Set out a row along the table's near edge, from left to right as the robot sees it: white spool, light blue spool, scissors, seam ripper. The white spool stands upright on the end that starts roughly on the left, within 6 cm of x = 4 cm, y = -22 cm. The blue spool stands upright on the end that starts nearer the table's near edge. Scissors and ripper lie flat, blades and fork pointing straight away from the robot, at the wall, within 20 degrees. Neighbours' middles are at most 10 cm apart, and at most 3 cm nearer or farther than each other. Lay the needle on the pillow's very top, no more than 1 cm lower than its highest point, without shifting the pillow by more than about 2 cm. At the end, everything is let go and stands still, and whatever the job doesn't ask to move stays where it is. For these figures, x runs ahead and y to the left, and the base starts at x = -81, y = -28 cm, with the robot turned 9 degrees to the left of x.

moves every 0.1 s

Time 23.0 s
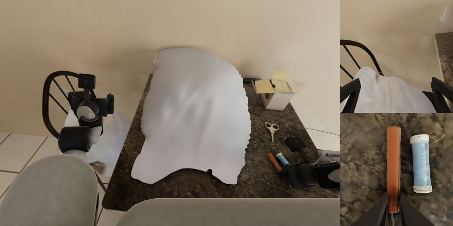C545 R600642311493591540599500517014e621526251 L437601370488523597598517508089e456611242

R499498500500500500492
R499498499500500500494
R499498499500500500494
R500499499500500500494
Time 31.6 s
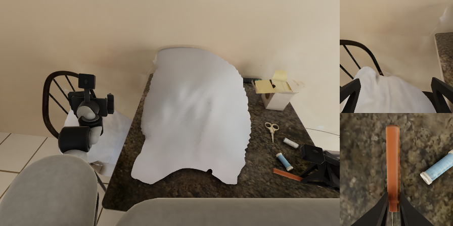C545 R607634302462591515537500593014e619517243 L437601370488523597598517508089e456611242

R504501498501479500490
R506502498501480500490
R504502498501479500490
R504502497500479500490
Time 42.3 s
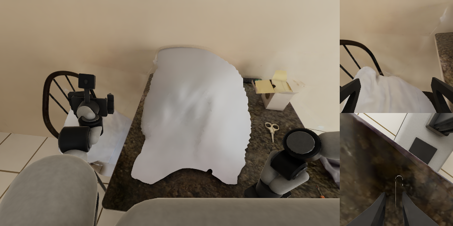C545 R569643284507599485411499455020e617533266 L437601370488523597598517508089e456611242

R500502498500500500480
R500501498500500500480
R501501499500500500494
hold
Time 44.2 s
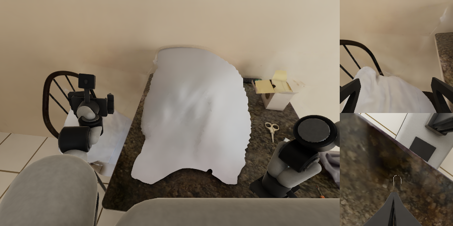C545 R569633284507599486411500455000e618526262 L437601370488523597598517508089e456611242

R499499498
hold
hold
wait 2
R498494505500502500500
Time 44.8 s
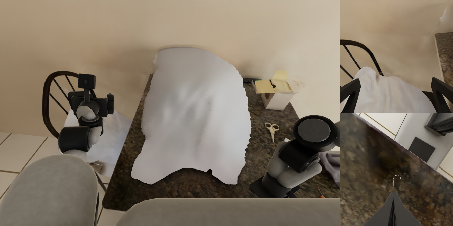C545 R569633283507599485410499456000e618526262 L437601370488523597598517508089e456611242

R495489511500505500500
R491478527501510499500
R489470539501514499500
R487465546502515499500
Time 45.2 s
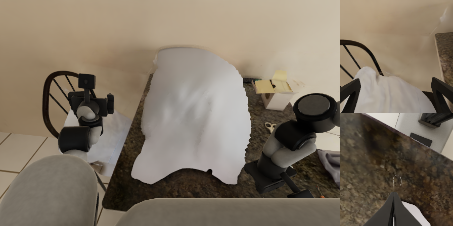C545 R565623292504598482404498471000e616523264 L437601370488523597598517508089e456611242

R486464545502516499500
R484464546502516500500
R484465547502516500500
R486472541502515499500
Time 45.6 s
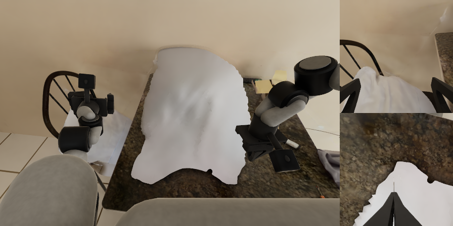C545 R559609309500598481400499494000e613519269 L437601370488523597598517508089e456611242

R487479536502513499500
R488483532501512499500
R488484534501513499500
R487484535501513500500
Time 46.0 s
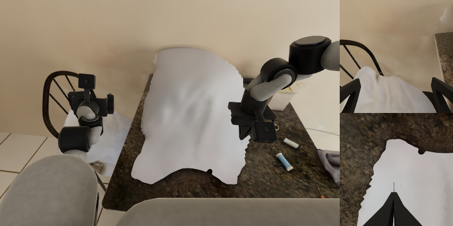C545 R554602322497598482401499512000e609518274 L437601370488523597598517508089e456611242

R488485534501512500500
R488485533501512499500
R486485533501513499500
R486485533501513500500
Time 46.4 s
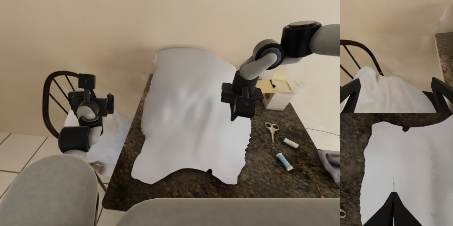C545 R550596334494598483405500530000e605518280 L437601370488523597598517508089e456611242

R487485533501513500500
R487485534501513500500
R486486533501512500500
R486490533500513500500
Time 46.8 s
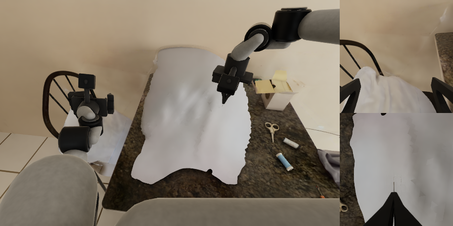C545 R545591347491598485412500547000e600519286 L437601370488523597598517508089e456611242

R485494534500514500500e478499518
R486496531500512500500e478498517
R485497531501512499500
R483499533501514500500
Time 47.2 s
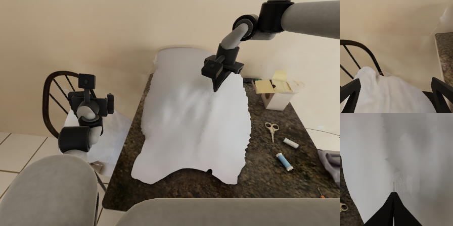C545 R541589360489599487422500563000e593519292 L437601370488523597598517508089e456611242

R484500530500512500500
R487502525500510500500
R490504521499509500500
R492503519500508500500
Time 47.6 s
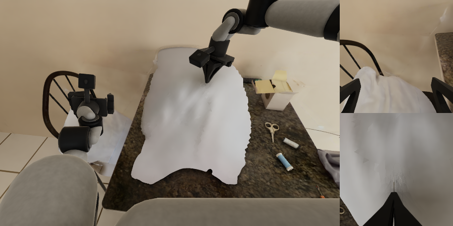C545 R536589370486598488432499573000e586522297 L437601370488523597598517508089e456611242

R494502516500506499500e482499507
R495502512500505499500e483497506
R495500510501504500500
R493498509501503500500
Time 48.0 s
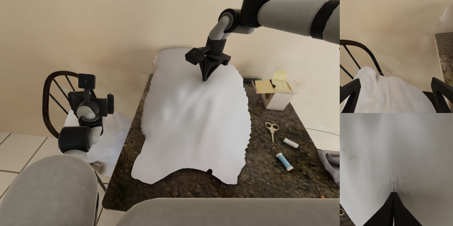C545 R535590374487598489436500577000e581522300 L437601370488523597598517508089e456611242

R495499509501504500500
R496499510501504500500
R496500510501504500500
R497500508501503499500
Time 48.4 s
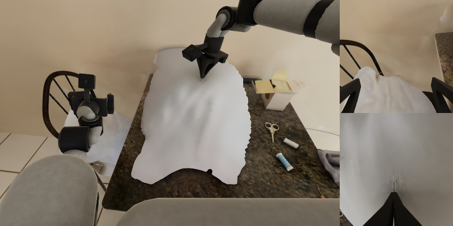C545 R533589377486598490440499580000e578522301 L437601370488523597598517508089e456611242

R499502504e491498502
R500501503e493497501
R500500502
R497498502
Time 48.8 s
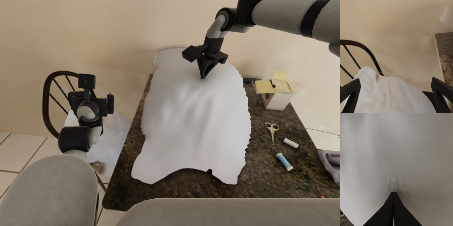C545 R534590378487599490441500581000e577522301 L437601370488523597598517508089e456611242

R497499502
R498499501
hold
hold
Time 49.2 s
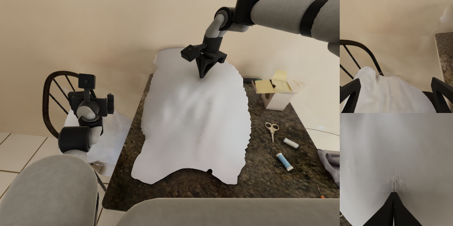C545 R533590378486599491441499580000e576522301 L437601370488523597598517508089e456611242

hold
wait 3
R501503500
R501506500
R501506500499500501500
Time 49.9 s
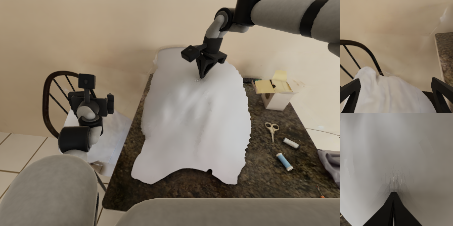C545 R533590378486599491441499581000e576522301 L437601370488523597598517508089e456611242

R501506500
R500509499
R499508499
R498508499
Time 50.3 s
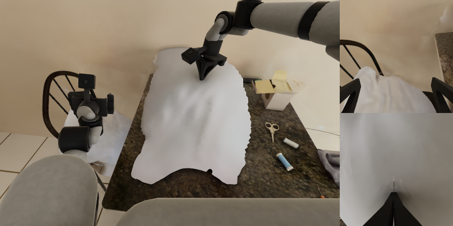C545 R533592378485598490441499581000e576523302 L437601370488523597598517508089e456611242

R500508500
R500510500e495501501
R500500500
R500500500
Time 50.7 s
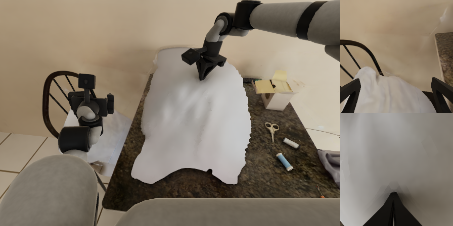C545 R533593378485598491441499581000e575523302 L437601370488523597598517508089e456611242

hold
R500502499
R500500499
R500499499
R500499499500500500514
R500500499500500500514
R500501499499500500511
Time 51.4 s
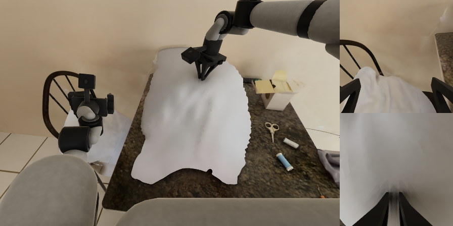C545 R533592379485598491441498581013e575522302 L437601370488523597598517508089e456611242

R500502498
R500502499
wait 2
R501493499
R501484499
R501463500501500500517
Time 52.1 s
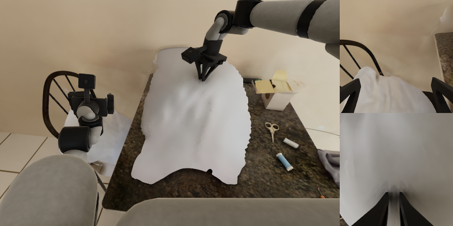C545 R533590377486598488441501580017e575521301 L437601370488523597598517508089e456611242

R500445503502500501517
R499456505503500501509
R500481503
R502499500
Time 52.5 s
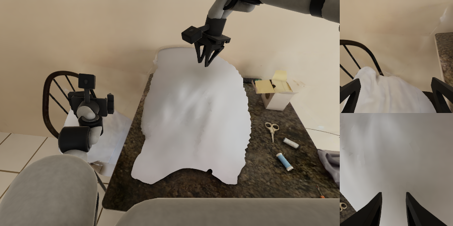C545 R532577378485598491440498580029e575516300 L437601370488523597598517508089e456611242

R503501500
R502499500
R502499500
hold
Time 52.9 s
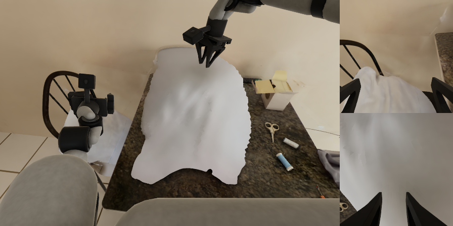C545 R533577378485598490441499581029e575516299 L437601370488523597598517508089e456611242

hold
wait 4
R507501498500499500500
R515503495500498499500
R527504492501497499500
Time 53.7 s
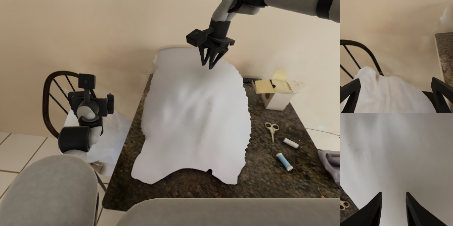C545 R537579376486598490439500579029e578516298 L437601370488523597598517508089e456611242

R533505490501496499500
R537505490501496499500
R536505490502496499500
R535506489502496499500e515492487
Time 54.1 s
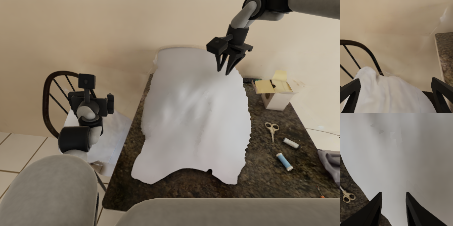C545 R551582371488599490434500575029e586515294 L437601370488523597598517508089e456611242

R536505489501496499500e513492487
R523499495
R524500496502498499500
R528505492503495499500
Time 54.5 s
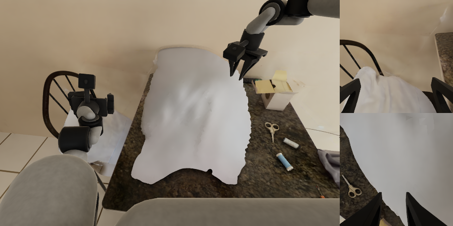C545 R561584367489599490430499571029e591513290 L437601370488523597598517508089e456611242

R536510489502495498500
R526506494
R521511494501497499500
R523519492501494499500
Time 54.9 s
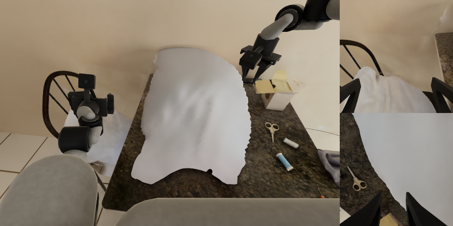C545 R570587364491599492425498567029e595514287 L437601370488523597598517508089e456611242

R531525489501495498500
R523518493501497498500
R521516494501497499500
R522519493501495499500
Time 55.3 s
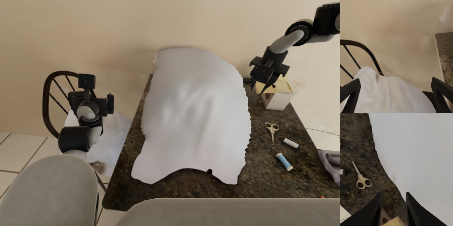C545 R579594361493600493421498561029e598516285 L437601370488523597598517508089e456611242

R529525490501495498500
R524519493500497498500
R522518493501497499500
R524520493502495499500
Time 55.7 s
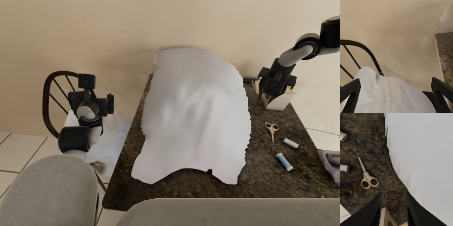C545 R588602358494600495417498556029e601519285 L437601370488523597598517508089e456611242

R530525490501495498500
R522518493500497499500
R519518495501496499500
R520522496503494499500
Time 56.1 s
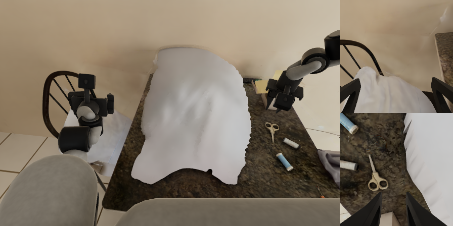C545 R596611355497600496413499550029e603523284 L437601370488523597598517508089e456611242

R525528493502494499500
R519521493500497499500
R515521495501496499500
R513522498502493499500
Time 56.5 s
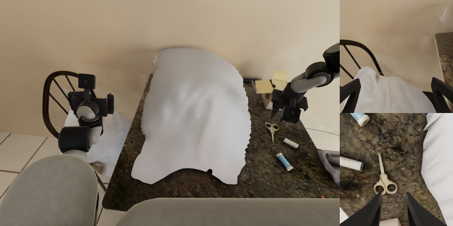C545 R603620353498600498410499543029e604527285 L437601370488523597598517508089e456611242

R514524495501493499500
R513523494501495499500
R507512498
R506509500
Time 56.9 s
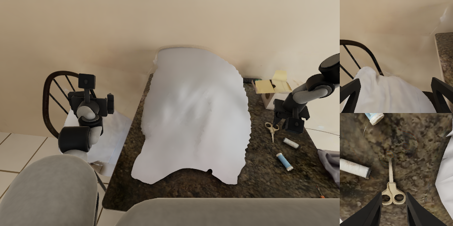C545 R607627350499600499407499537029e605531285 L437601370488523597598517508089e456611242

R505509502501499499500
R504511501501498499500
R504510501
R502508502
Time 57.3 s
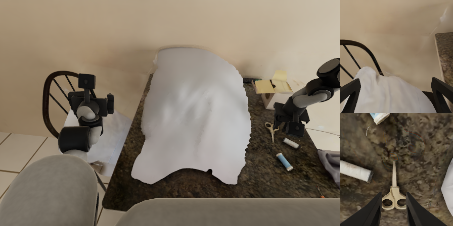C545 R608631350499600499407500536029e606533285 L437601370488523597598517508089e456611242

R502507503501499500500
R502505503
R501506502
R500507502
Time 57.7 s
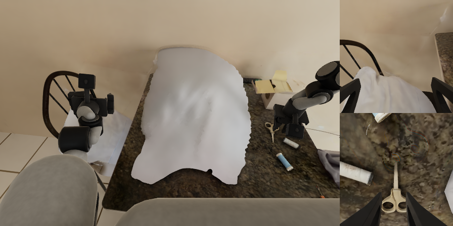C545 R609633350499600499406499535029e605535286 L437601370488523597598517508089e456611242

R500505502
R500502503
R501500504
R501500504
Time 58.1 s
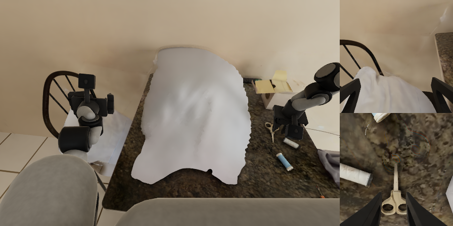C545 R609634350499600500406499535029e605535286 L437601370488523597598517508089e456611242

R500500502
hold
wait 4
R499503501
R499506502
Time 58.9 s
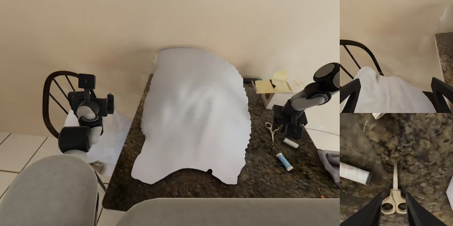C545 R609635351500600500406500535029e605536287 L437601370488523597598517508089e456611242

R499508502
R499507501
R499507500
R499507500
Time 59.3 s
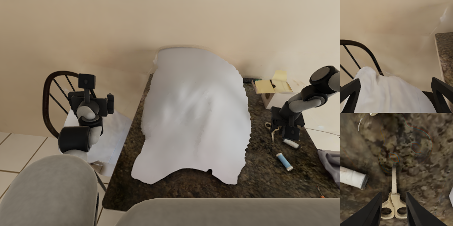C545 R609637351499600500406500535029e604538288 L437601370488523597598517508089e456611242

R499508500
R499508500
R500507499
R500507499
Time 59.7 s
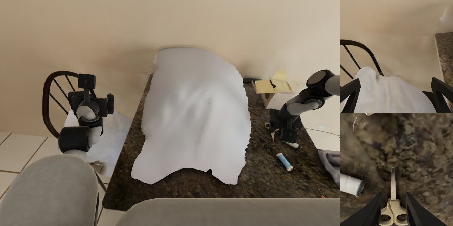C545 R609641351499600500406499535029e603540289 L437601370488523597598517508089e456611242

R500504500
R499504500
R499505500
R500506500
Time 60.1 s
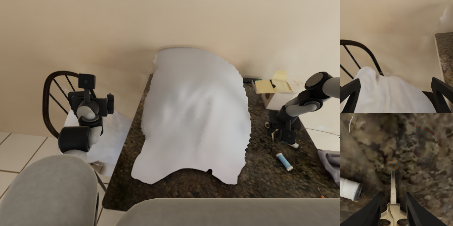C545 R609642352499600500406499535029e603541289 L437601370488523597598517508089e456611242

R500505499
R499505499
R500500500
hold
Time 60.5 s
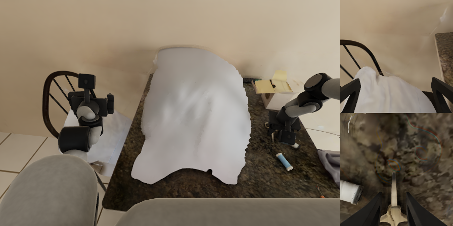C545 R609643351499600500406499535029e603542289 L437601370488523597598517508089e456611242

hold
hold
R500500500500500500471
R500500500500500500471
R501501499500500500485
